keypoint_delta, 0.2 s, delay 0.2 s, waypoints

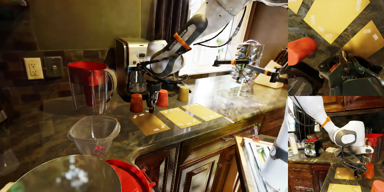R 54 387 768, -1 100 2, -32 2 -95, 13. Camera 416, 1 37 93, 100 -4 0

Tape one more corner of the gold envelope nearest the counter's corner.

R491510503498501481506499507
